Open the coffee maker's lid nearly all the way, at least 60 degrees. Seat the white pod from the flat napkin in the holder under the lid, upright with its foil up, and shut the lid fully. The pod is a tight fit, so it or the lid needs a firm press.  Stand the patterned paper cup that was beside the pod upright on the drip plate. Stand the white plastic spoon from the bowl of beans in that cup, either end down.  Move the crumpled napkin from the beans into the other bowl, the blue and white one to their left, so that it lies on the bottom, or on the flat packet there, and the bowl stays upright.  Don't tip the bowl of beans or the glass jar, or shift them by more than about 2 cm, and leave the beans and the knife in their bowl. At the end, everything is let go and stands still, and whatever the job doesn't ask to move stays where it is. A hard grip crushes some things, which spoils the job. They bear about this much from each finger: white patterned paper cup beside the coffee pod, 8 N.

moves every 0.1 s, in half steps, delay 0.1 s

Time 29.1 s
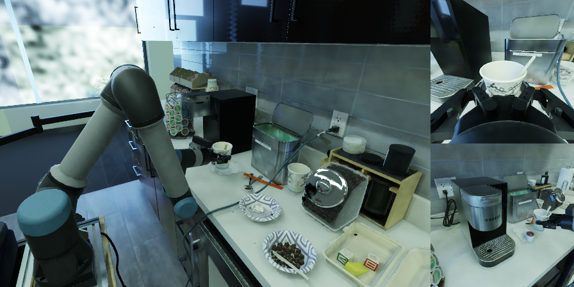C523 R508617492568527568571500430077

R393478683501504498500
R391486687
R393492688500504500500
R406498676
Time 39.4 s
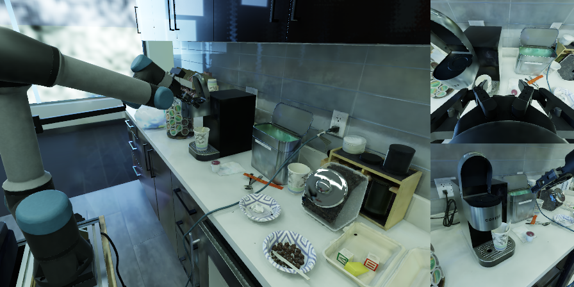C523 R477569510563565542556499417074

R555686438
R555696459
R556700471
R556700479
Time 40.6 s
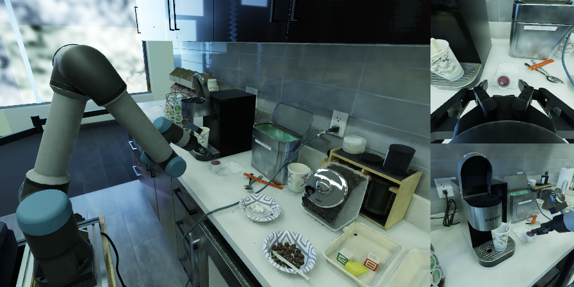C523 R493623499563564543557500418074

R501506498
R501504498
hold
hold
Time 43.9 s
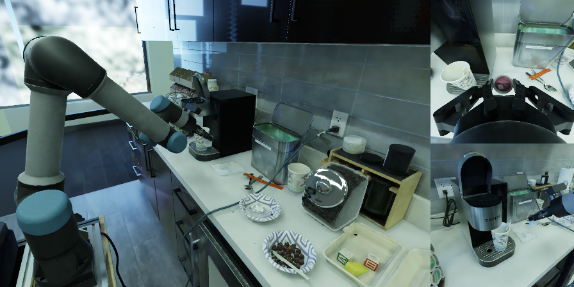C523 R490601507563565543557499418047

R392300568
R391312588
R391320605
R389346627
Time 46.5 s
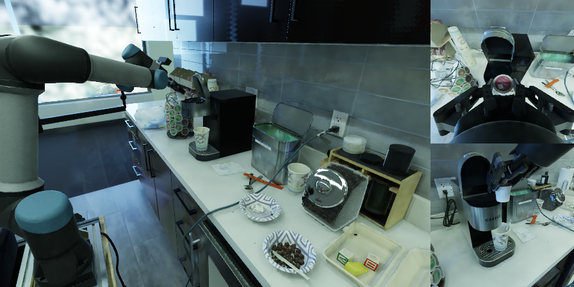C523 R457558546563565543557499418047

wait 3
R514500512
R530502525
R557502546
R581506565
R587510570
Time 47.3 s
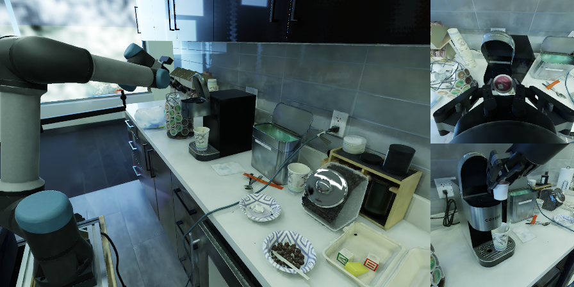C523 R460557549563564543557499418047

R588512569
R576518558
R564522547
R546528533
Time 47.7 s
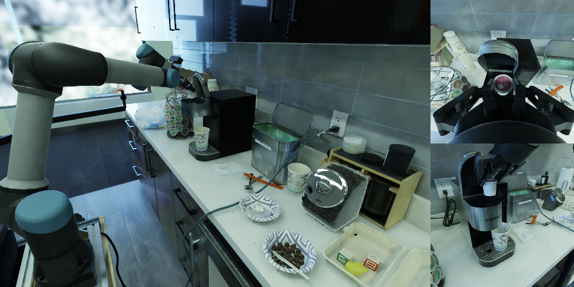C523 R470558556563564543557500418047

R531532523
R518534514
R511536508
R506540505
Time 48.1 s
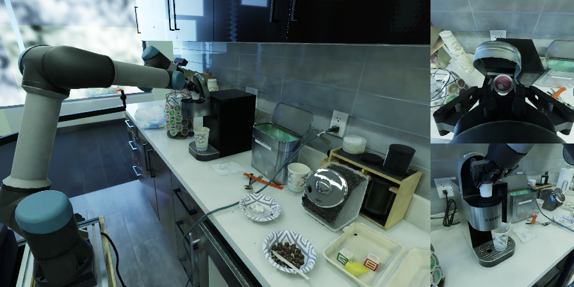C523 R474560559563564543557499418047

R504546505
R503550504
R501550503
R502542501
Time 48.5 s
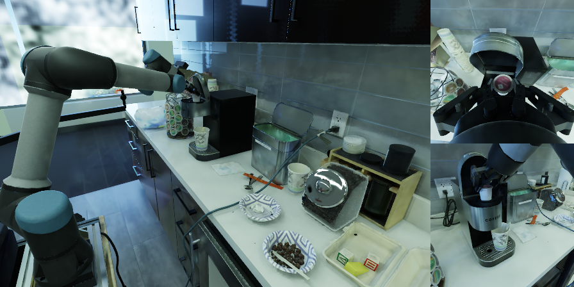C523 R474564559563564543557500418047

R502534501
R502526501
R502520501
R502518501
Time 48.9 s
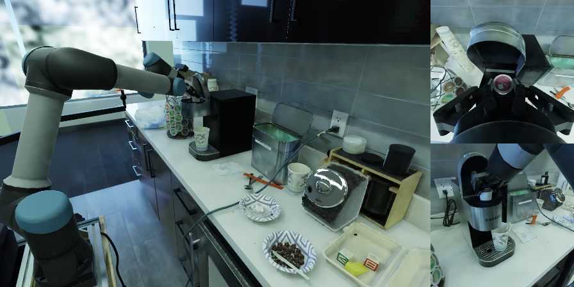C523 R474567560563564544557500418047

R502516501
R502514501
R502512501
R502510501
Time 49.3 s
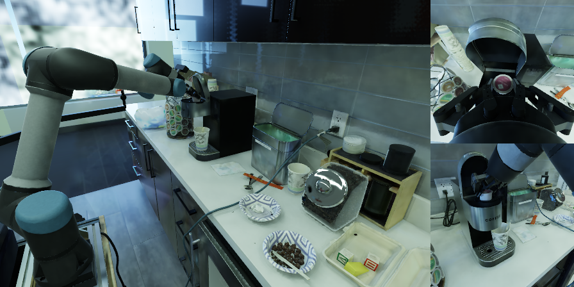C523 R474568560563564544557500418047

R502508501
R500508500
R500506500
R500506500
R500506500
R500506500
R500504500
R500504500
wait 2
R500502500500500500514
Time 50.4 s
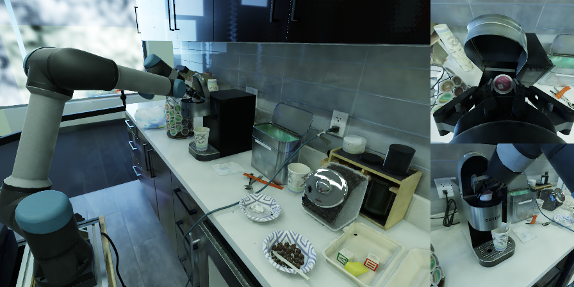C523 R474568560563564543557499418047

R500502500500500500513
R500502500500500500513
R500502500500500500513
R500502500500500500513
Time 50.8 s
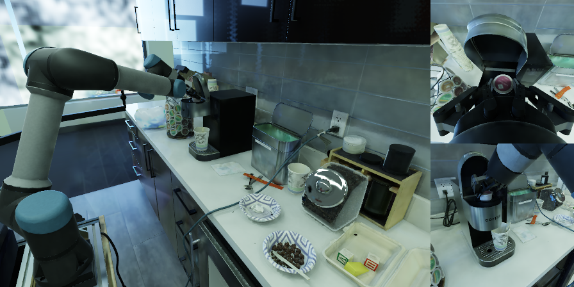C523 R474568560563564543557500418047

hold
hold
hold
R500496500
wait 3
R498488499498500504500
R496478498497500505500
R495464497494500511500
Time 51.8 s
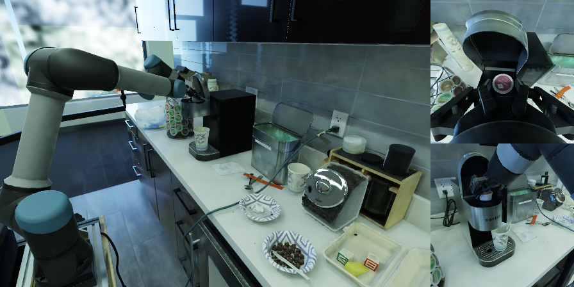C523 R475569560563565543557499418060

R491450495494500512500
R491448495494500512500
R491450495494500511500
R493460496496500507460
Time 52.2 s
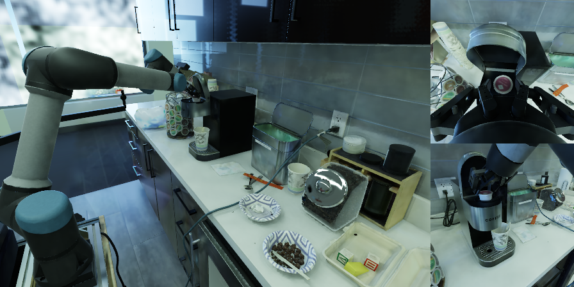C523 R474565559560569541557499418060

R495470497498500504460
R496478498499500502460
R498484499
R498486499500500500460
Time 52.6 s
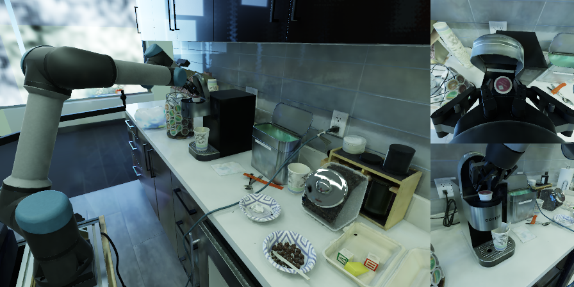C523 R473563559558571540557499418044

R498488499500500500463
R498500499502500501476
R498512499502500501480
R500522500502500501484
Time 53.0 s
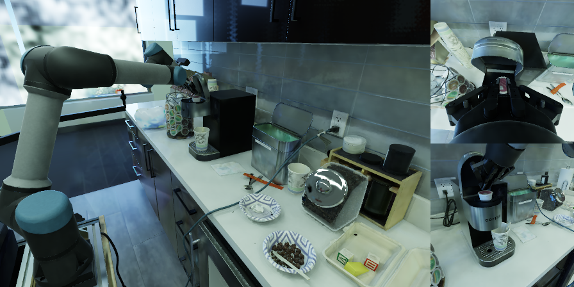C523 R473562559558571540557499418011

R500528500500500500494
R500532500
R500536500
R500540500
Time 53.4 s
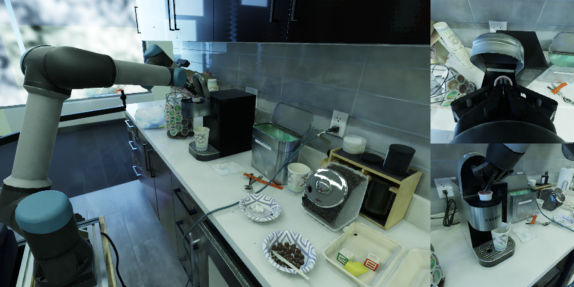C523 R473563559558571540557500418001

R500542500
R500544500
R500548500
R500552500
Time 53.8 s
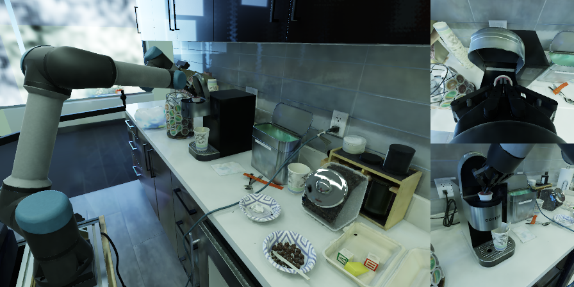C523 R473565559559570541557501418001

R500556500
R500554500
R500550500
R500548500495500502499
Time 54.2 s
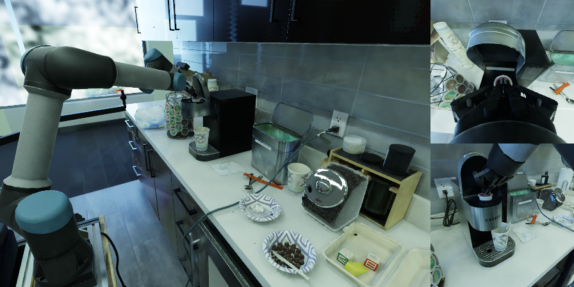C523 R473566559559569542557501418001

R500546500494500503499
R500544500494500503499
R500542500494500503499
R500542500494500503499
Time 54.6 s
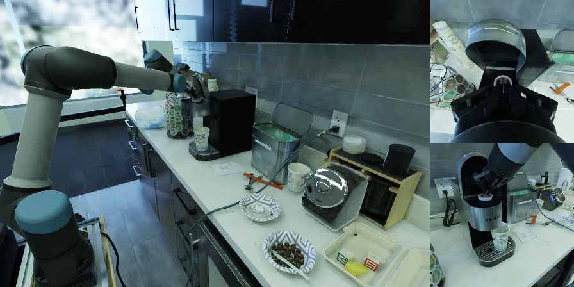C523 R473567559559569542557501418001

R500540500494500503499
R500540500494500503499
R500540500494500503499
R500540500494500503499
R500540500495500502499
R500538500
R500538500
R500538500494500503499
R500538500494500503499
R500538500494500503499
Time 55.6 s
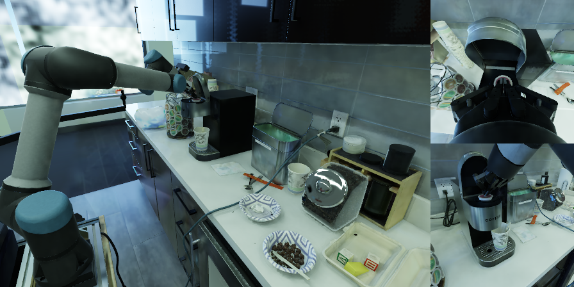C523 R473567559559569542557501418001

R500538500494500503499
R502536501494500503499
R502536501
R502536501
R502536501
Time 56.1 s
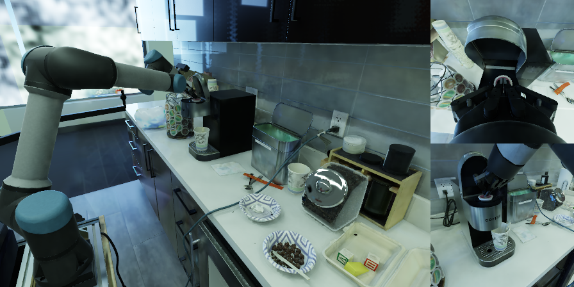C523 R473568559559569541557501418001

R502536501
R502536501
R502536501
R502536501
R502536501
R496516498497500501499
R493496496499500497499
R479464493
R466430491
R448386491
R436350494
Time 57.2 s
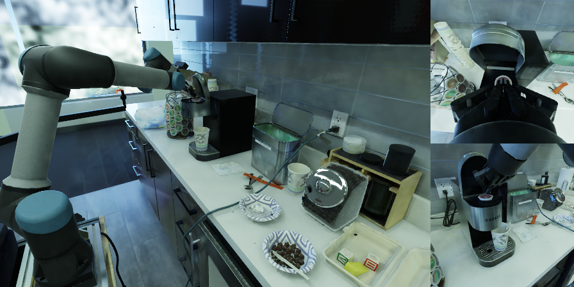C523 R471564558560569541557500418001

R455324504
R478306511
R517330527
R550358538
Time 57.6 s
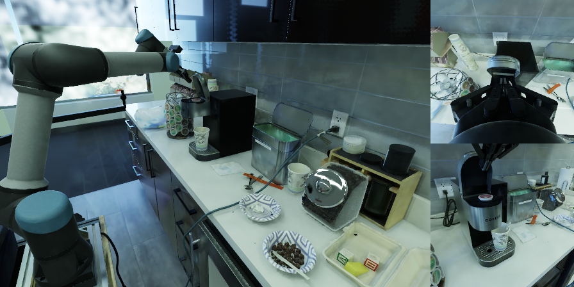C523 R466544558560569541557500418001

R580410551
R599452561
R600492559
R593520555
